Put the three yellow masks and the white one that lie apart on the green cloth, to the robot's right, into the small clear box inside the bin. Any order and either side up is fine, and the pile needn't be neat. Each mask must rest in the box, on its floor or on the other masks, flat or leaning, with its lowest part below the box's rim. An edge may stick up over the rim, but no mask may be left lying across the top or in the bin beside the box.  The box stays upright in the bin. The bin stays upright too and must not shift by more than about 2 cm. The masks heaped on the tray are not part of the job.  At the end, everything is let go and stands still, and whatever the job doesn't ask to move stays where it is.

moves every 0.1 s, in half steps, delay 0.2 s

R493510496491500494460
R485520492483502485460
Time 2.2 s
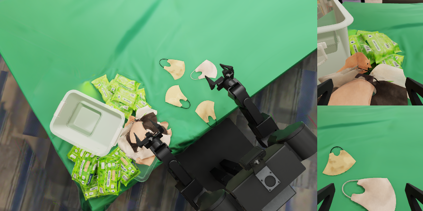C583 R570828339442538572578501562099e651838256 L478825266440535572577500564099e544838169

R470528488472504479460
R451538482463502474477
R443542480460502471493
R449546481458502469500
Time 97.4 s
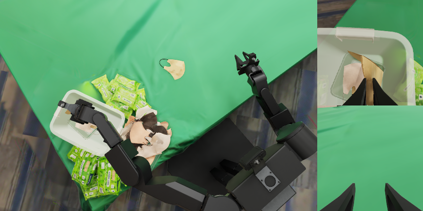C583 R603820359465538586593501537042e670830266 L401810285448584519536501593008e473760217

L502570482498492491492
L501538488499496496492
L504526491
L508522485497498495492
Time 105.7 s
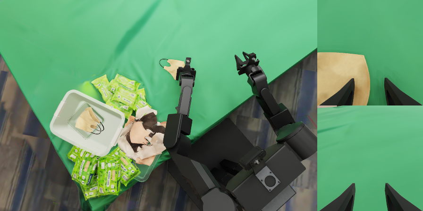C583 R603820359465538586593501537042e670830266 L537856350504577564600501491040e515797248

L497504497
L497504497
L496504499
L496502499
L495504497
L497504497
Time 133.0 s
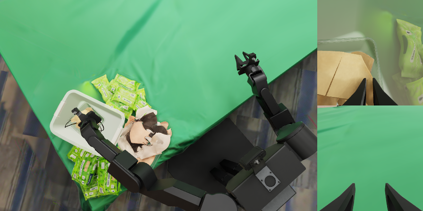C583 R603820359465538586593501537042e670830266 L411838283480583552574479563008e474778205

L497492503
L497490505
L499492504
L499494504
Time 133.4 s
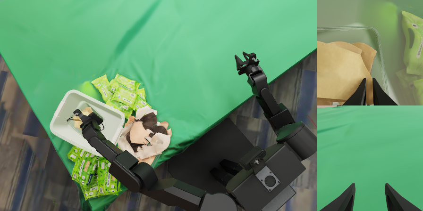C583 R603820359465538586593501537042e670830266 L411841281480584550573479565008e474779204

L499492504
L499494504
L499494504
L499494504
L500496502
L500496502
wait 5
L500492500
L500486500
L500474502500500502492
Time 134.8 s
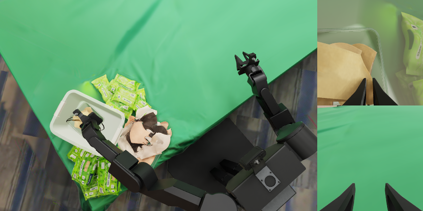C583 R603820359465538586593501537042e670830266 L411841281480584550573479565008e474779204

L500468502
L492466500499498504492
L483468496499494504492
L476470504500492506492
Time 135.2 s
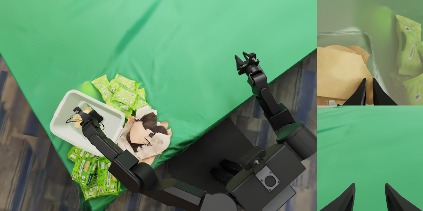C583 R603820359465538586593501537042e670830266 L412836284480585549573479565008e474778204

L473472510502490507492
L475482508500492506492
L484500504497494503492
L492510498
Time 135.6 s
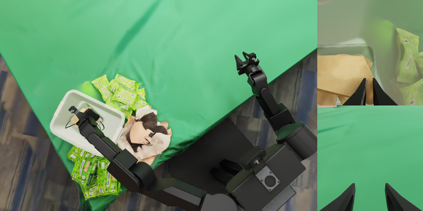C583 R603820359465538586593501537042e670830266 L407829286473582550570480569008e473776206

L496510493
L494510490
L496508493
L496508491
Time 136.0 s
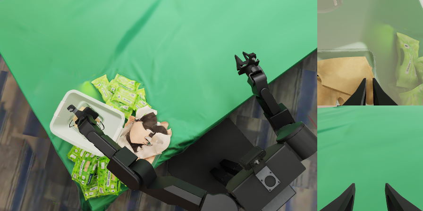C583 R603820359465538586593501537042e670830266 L406829286473582550569481570008e473775208

L500508494
L501506496
L501506496
L500504498
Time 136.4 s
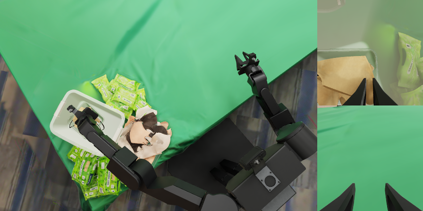C583 R603820359465538586593501537042e670830266 L406830286472583549569482570008e473775208

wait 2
L504504493500502498492
L509506490500504498492
L516512484500508498492
L516514475499512498492
L514512470501512496492
L513512474501510496492
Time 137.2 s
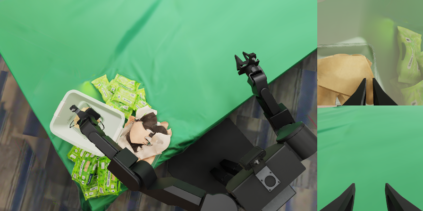C583 R603820359465538586593501537042e670830266 L410833284476584548573483566008e473777205

L512522478501512496492
L508526485501512496492
L497528489503506497492
L490532489503502497492
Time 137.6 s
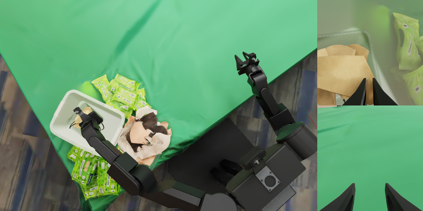C583 R603820359465538586593501537042e670830266 L413836282483584551580481558008e473778202

L492524500504498499492
L493512511506498501492
L499506506
L494500499
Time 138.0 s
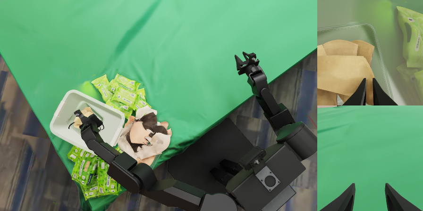C583 R603820359465538586593501537042e670830266 L412842281484583554580479556008e473778204

L496496499
L496496501
L497494503
L498494501
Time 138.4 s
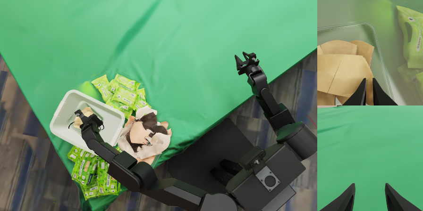C583 R603820359465538586593501537042e670830266 L412842281484583553580479556008e474778205

L498496501
L500496502
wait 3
L498496500502500500534
L494492499502500500534
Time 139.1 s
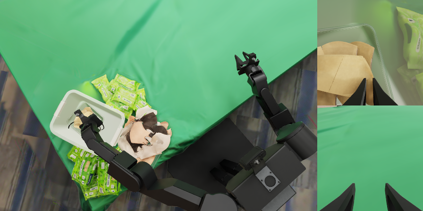C583 R603820359465538586593501537042e670830266 L411842281484583554580479556008e474777206

L494480492499496504526
L493472488497490505506
L500444482497488512500
L501430469495480513500
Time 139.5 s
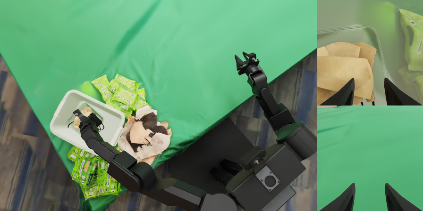C583 R603820359465538586593501537042e670830266 L410838281480583551578482560040e473778202

L515396473499478520500
L527374484502474523500
L541366492507478522500
L544370490507478522500
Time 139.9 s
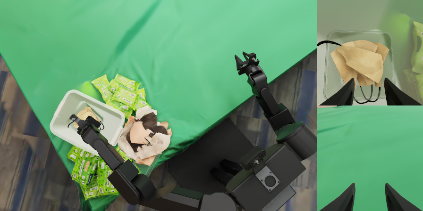C583 R603820359465538586593501537042e670830266 L409822272460583538561493579040e472781190

L534388486503480519500e498496483
L530404487502484517500e496490493
L522434493503488511500
L515450500502496509500
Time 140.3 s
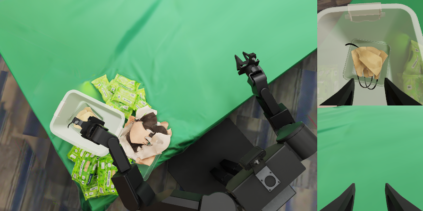C583 R603820359465538586593501537042e670830266 L415801268443577530546499589040e471780186

L505476495
L500490494
L498496491
L498496491
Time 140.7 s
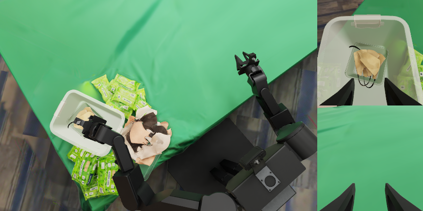C583 R603820359465538586593501537042e670830266 L417796269441575530544499590040e471778186

L498496491
L500496494
L500498494
hold
hold
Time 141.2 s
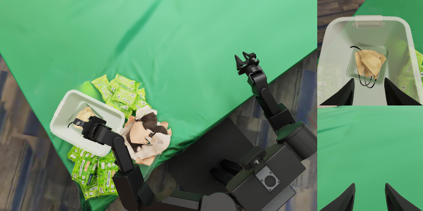C583 R603820359465538586593501537042e670830266 L416795268440574529544500590040e471778186

hold
hold
hold
hold
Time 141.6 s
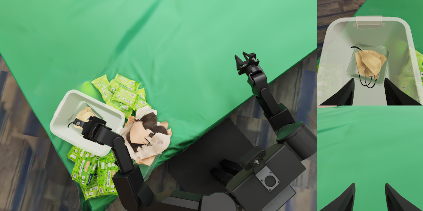C583 R603820359465538586593501537042e670830266 L416795268440574529544500590040e471778185

hold
hold
hold
hold
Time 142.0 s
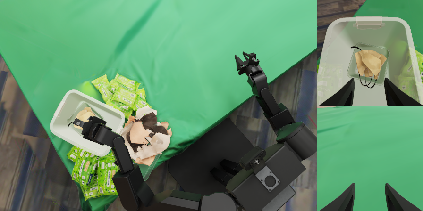C583 R603820359465538586593501537042e670830266 L416795268440574529544500590040e471778185

hold
hold
hold
hold
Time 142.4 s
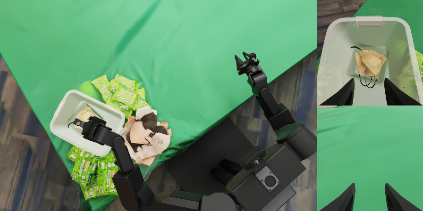C583 R603820359465538586593501537042e670830266 L416795268440574529544500590040e471778185

done
